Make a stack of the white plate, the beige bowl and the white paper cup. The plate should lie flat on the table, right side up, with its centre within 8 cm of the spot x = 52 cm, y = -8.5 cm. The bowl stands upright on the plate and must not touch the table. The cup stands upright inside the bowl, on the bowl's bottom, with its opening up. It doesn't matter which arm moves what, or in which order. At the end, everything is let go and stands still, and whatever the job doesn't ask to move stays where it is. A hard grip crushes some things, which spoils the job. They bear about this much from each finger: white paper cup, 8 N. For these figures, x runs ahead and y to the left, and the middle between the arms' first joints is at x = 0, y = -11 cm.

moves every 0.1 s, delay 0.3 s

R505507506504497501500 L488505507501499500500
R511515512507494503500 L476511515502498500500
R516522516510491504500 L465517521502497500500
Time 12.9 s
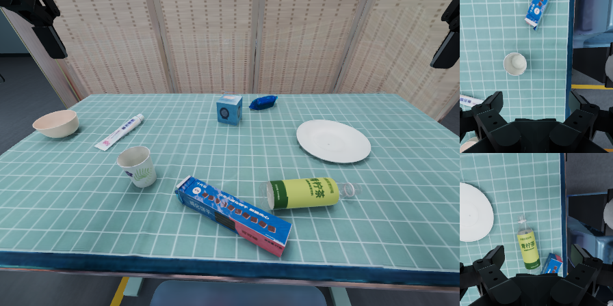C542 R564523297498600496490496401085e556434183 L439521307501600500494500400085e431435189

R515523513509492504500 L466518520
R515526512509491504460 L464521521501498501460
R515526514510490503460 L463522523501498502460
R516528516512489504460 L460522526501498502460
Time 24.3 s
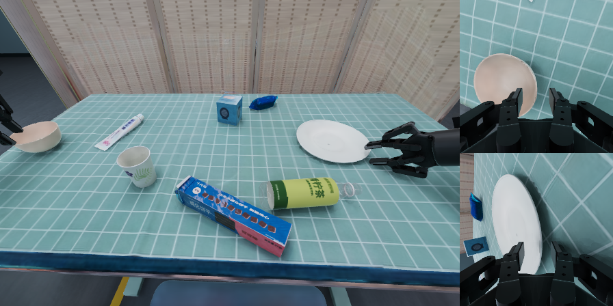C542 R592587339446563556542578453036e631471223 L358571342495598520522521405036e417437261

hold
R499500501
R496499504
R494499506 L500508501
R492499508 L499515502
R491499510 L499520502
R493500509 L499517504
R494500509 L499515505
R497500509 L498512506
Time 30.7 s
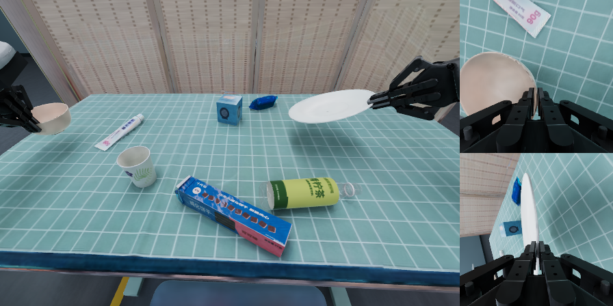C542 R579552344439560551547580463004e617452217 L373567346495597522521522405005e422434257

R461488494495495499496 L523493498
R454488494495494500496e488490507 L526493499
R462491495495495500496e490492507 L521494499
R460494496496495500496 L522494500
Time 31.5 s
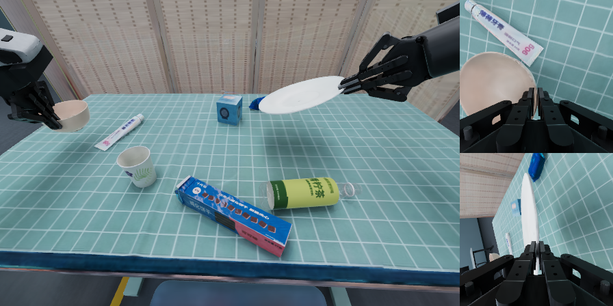C542 R558543343433560543551580469004e613447218 L389564346496598521522521405005e426432252

R455501501497496500496 L524495502
R450502500497496500496 L527496502
R459502501497497500496 L522496502
R458506501497497500496 L523496503
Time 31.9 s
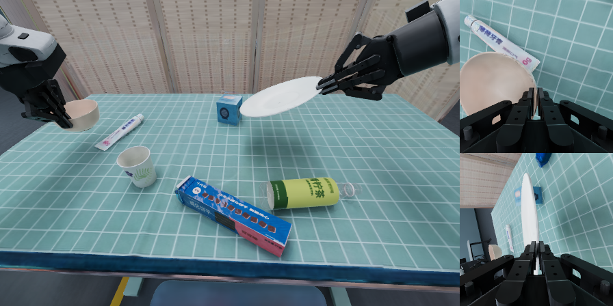C542 R544543342431561539554579472004e612447223 L397564346496598520522520405005e428431250

R458511501498497500496 L524496503
R454514500498496500496 L527496504
R461511501498497501496 L522496503
R462516501498496501496 L523497503
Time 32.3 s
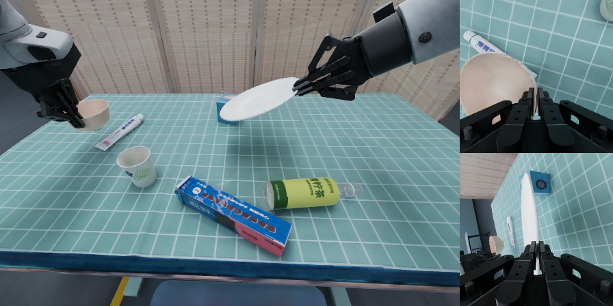C542 R534543342429561535556579474004e611447229 L404564346496598520522520404005e429430249

R464522502499496502496 L523497503
R462527503499495502496e504526546 L527497504
R468521505500496503496 L521497504
R475526506500495503496 L522497504
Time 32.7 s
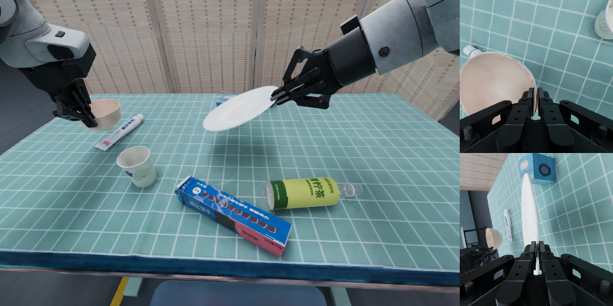C542 R523549341429563531558578476004e610449238 L412564346496598520522520404005e430430248

R483531507501495503496 L523497504
R487539508501494502496 L527497504
R489531508501495502496 L522497504
R494533508501495502496 L527498505
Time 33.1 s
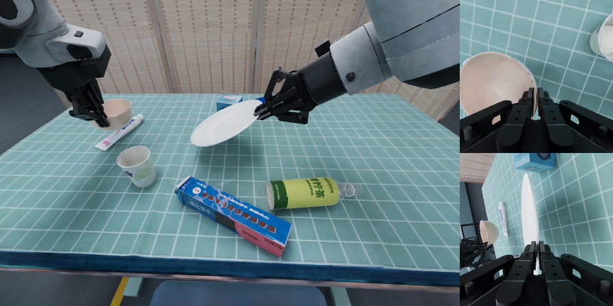C542 R515557340427563527559578478004e611455248 L420564347496598519522520404005e432430247

R500534508501496502496 L531499505
R502529508501497502496 L527499505
R502529508 L530500505
R501527508 L528501505
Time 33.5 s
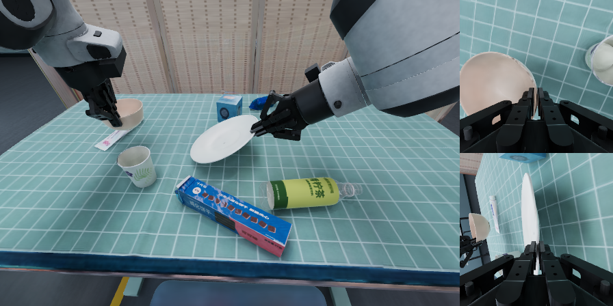C542 R514570339426563523560578481004e614463255 L429564347496598520522520404005e433430247

R500528508 L527502505
R498523508 L519502505
R496519508501499499514 L515504506
R496516508501499499509 L512506506
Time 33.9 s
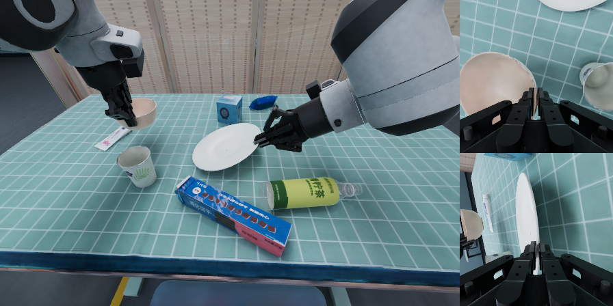C542 R517577339424561522558579482005e617469258 L439564347496598520522520404005e435430247

R496514508501499499509 L510508507
R497512508 L510508507
R498509509 L509508508
R498508510 L509508509
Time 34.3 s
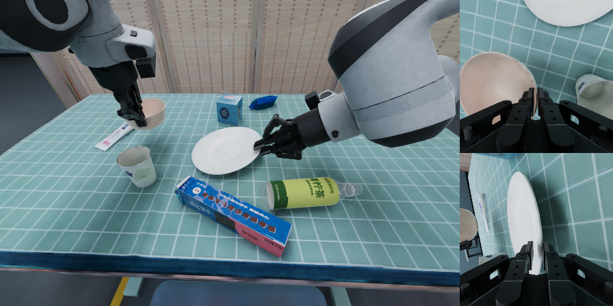C542 R517582338424561522558579482014e618473260 L443564347496598520522520405005e436430248

R498508510 L509508510
R498508510 L509508510
R498507510 L506506510
R497505509 L503505511
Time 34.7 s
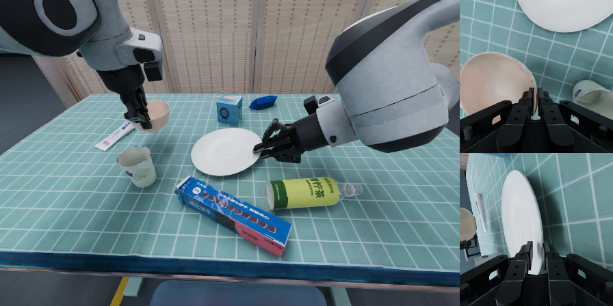C542 R517585338424561522558579482014e619475261 L446566346496598520522520404005e436430249

R497503509 L501504511
R497502509 L500503511
R498502509 L500503511
R498502509 L500503511
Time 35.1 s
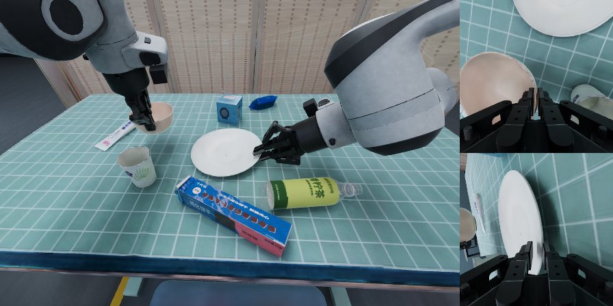C542 R517586338424561522558579482014e619476261 L448567346496598520522520404005e437431249

R498502508 L500503510
R498501506 L499503508
R499501503 L499502505
R500500501 L499501502
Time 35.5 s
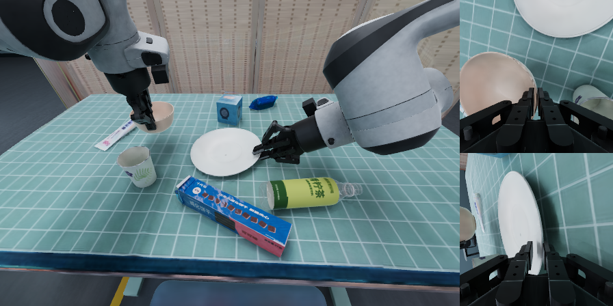C542 R517586339424561522559579483014e619477262 L448567347495598520522521405005e437431250

hold
L499498499
L499498498
L499498498
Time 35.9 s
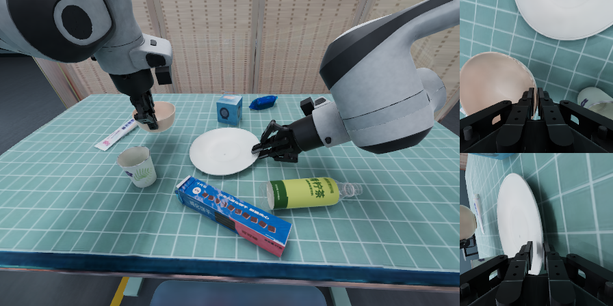C542 R516587341424561522559579484014e618478263 L449568349495598520522521405005e438432253

L499498498
L499498498
L500498498
L500498498
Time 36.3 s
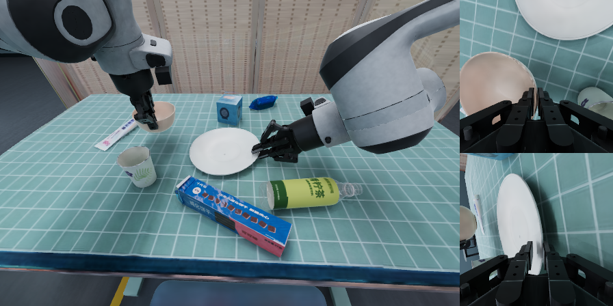C542 R516586341424561522559579483014e618478263 L448568349495598520522521405005e438432253

L500498498
L500498498
L500498498
L500498498
L499499497
L499500497
L499501497
L500500498
